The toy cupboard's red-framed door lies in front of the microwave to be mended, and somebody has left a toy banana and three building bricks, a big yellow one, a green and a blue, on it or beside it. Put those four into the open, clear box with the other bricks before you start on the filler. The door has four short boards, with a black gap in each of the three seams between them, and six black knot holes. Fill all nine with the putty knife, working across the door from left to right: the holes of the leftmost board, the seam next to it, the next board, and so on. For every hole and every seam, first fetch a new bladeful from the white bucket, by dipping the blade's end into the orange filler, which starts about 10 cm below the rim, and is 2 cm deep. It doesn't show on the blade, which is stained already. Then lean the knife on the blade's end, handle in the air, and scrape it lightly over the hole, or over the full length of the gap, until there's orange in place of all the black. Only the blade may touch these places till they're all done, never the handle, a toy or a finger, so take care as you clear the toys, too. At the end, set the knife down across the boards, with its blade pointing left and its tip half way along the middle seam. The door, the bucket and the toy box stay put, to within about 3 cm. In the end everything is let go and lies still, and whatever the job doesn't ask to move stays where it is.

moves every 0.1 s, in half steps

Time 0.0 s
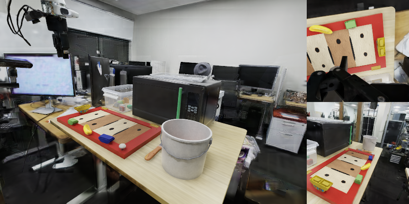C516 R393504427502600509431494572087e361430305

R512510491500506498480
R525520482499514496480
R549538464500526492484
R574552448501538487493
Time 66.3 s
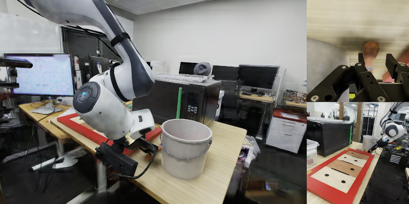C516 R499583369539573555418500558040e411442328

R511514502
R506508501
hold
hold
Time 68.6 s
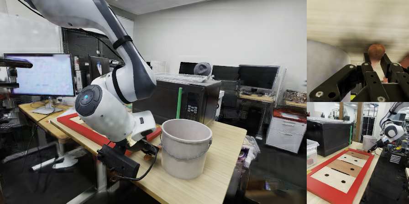C516 R500584369539573555418501557023e412443329

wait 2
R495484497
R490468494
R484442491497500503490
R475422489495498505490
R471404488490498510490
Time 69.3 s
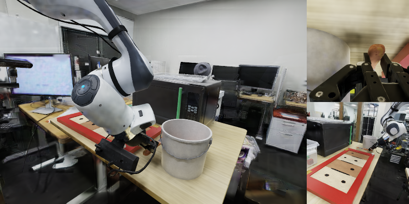C516 R499577368539574555417501556023e406439326

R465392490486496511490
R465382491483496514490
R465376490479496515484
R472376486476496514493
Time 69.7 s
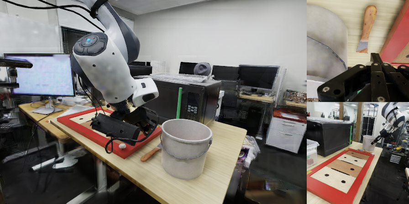C516 R495560366531581551415500552000e393433320

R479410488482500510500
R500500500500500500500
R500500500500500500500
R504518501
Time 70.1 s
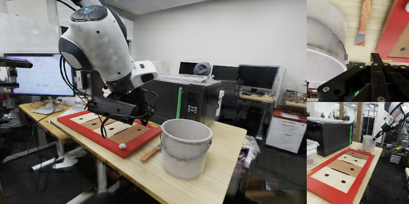C516 R493552365530582549414500552000e385431316

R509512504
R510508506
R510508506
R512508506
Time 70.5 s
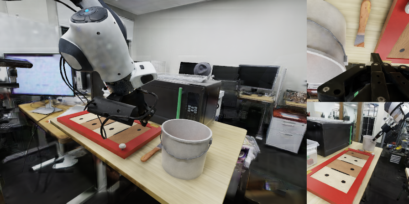C516 R493553366529582548414500551000e385431316

R511506504
R511504504
R509500502
R506500501
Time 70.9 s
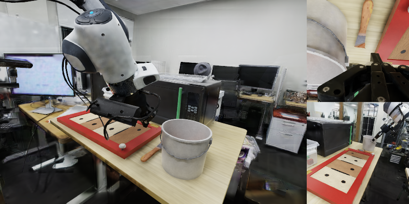C516 R494553366529583548414501550000e387431317

R502498502
hold
hold
hold
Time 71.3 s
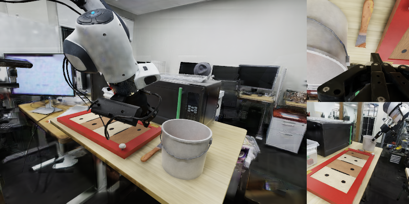C516 R495553366529583548414501551000e387431317

hold
hold
R500516500503504497540
R500532500507508496540
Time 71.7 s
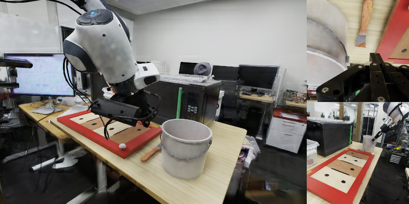C516 R495553366529583548414500552003e387431317

R504564499512512491538
R507592496514514489530
R513604495510512490521
R522606497506510490513
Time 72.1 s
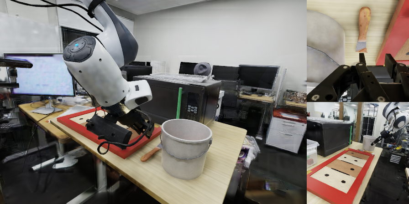C516 R494565367536577553419497558039e394434321

R528594504502504491500
R531586509501502494500
R529568510
R525556509
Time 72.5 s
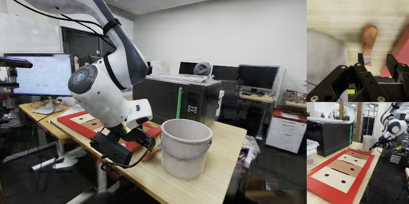C516 R496577368537576553420498559041e405438326

R521546510
R516540509
R514538509
R512536509
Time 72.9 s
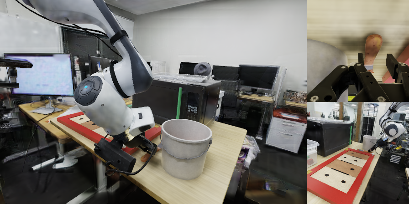C516 R498582369537576553420498559041e409442329

R510528506
R507518503
R506510501
R506504501
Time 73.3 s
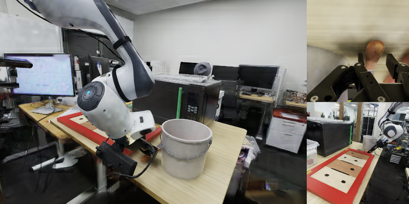C516 R498585370537576553420498559041e412443330

R504502501
R504502499
hold
hold
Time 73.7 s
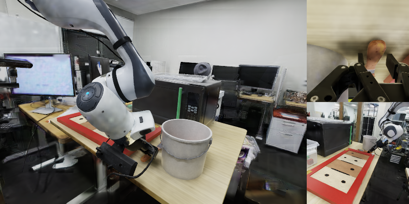C516 R499585369539576553420499559041e412443330

hold
hold
hold
hold
hold
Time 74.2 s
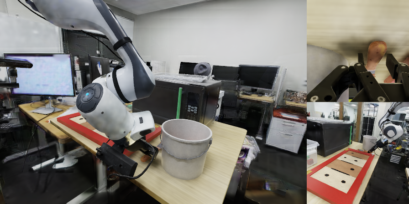C516 R499585369539575553420500559041e412443331

R498500500500500500460
R498502500500500500460
R498502500500500500462
R498502500500500500471
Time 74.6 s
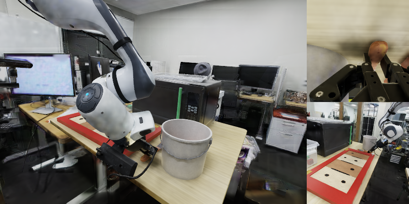C516 R499585369539575553420500559023e412443331

R498502500500500500477
R498502500500500500477
R498502500500500500477
hold
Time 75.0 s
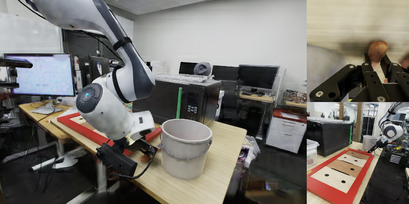C516 R499585370539575553420500560022e412443331

R498494500
R498484498
R495470497
R493456495
R490450494
R488448492
R483458489
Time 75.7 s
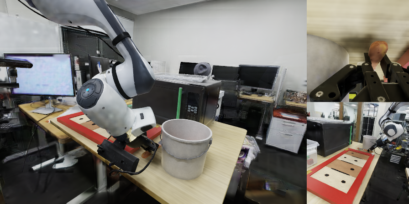C516 R500582370539574554419500559022e410442330

R483468488
R483478488
R483482488
R485484489
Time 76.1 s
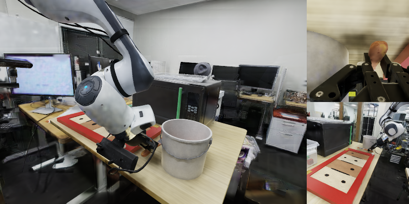C516 R499580370539574554419500559022e409441329

R485482489
R488482492
R491484496
R494492499
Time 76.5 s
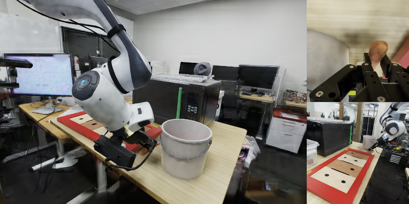C516 R498578369539575553420500560022e407440328

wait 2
R502506500
R502504502
R502504502
R504504501
R504504501
R504504501
R504504501
R504504501
R498488500498498502490
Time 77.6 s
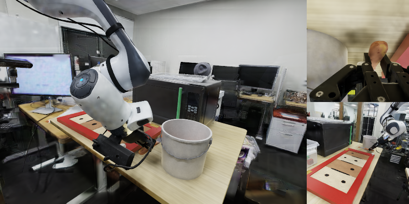C516 R497578369539575553420500559022e405439327

R494472499497496503490
R487440495493494504490
R480412494491494504490
R475386489487492507490
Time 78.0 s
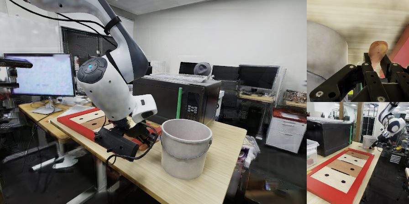C516 R497572368534580550417500556022e402437326

R466372487488492509490
R463370484486492509490
R463400484489496507490
R464402475486498509490
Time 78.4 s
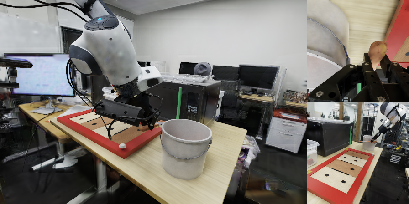C516 R496555368529585544415502552022e389432319

R468400468483496514490
R473386463478494519490
R484376458475496524490
R497370460473496525490
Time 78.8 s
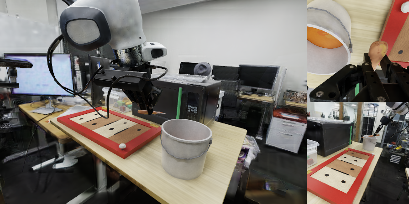C516 R495538364521592533413503549022e380430313

R521374458465500528490
R544380457460502532490
R580396455453506535490
R611414454447510539490
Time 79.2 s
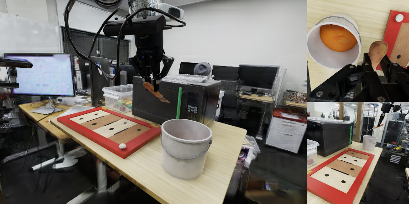C516 R500518356510599513413502549022e382431313

R627456463449512538490
R633492470453512535490
R617544482464510531490
R596578488471508527490
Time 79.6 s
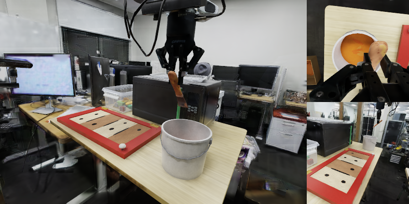C516 R516516351497599490415503553022e404437321

R565612498482506520490
R541628501489504515490
R521632503494502512490
R512632506497500507490
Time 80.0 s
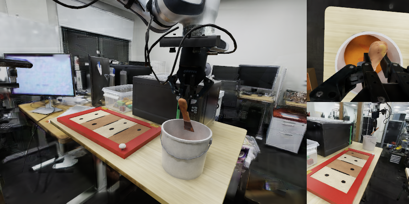C516 R523536351490598484417501555022e417446326

R506618507
R499606506
R493580506
R493560504
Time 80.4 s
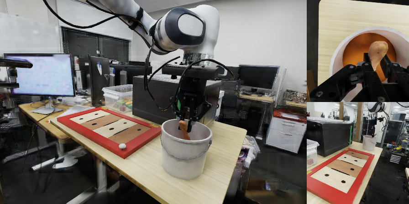C516 R525551352489598483417500555022e422450328

R490534502
R490516500
R490506500
R489504498
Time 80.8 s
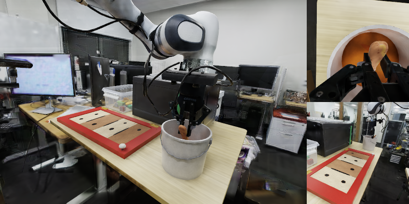C516 R525554352489598483417500555022e423451328

R487504499
R487504499
R490502500
R494500499
R496496499
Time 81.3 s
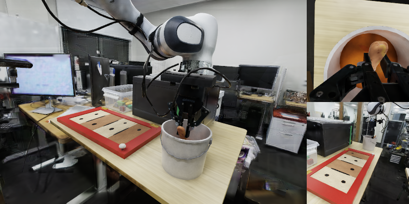C516 R524555352488598483416500555022e423451329

R498496498
R498496498
R498496498
hold
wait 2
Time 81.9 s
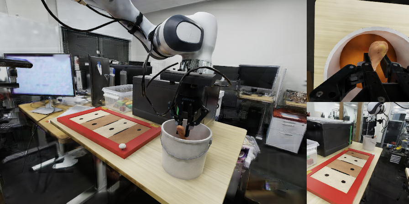C516 R523554352489598483416500555022e422450328

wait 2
R500482498
R500464498
R497428497
R495396495
R492360494
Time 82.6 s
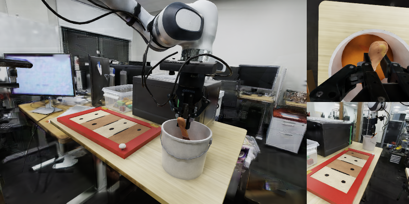C516 R523547352489598483417500555022e420448328

R492336494
R480342504
R469356515
R443400540502498502490
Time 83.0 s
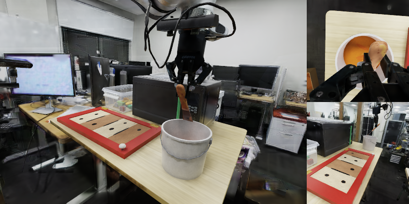C516 R519521352490598484417501556022e413442325

R423436560
R394480586504500501490
R371512599506502501490
R358532604508502498490
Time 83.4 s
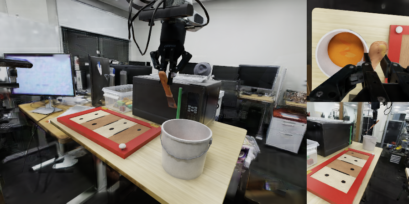C516 R506517364490598485416500555022e404438325

R354542605507502496490
R353542601509504496490
R354542599509504496490
R356540598509504494490
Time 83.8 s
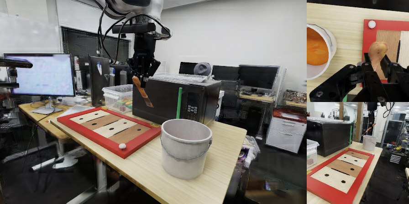C516 R484523381492599488416500555022e392433324

R360538597509504494490
R361538599509504494490
R363536599509504494490
R365536600509504494490
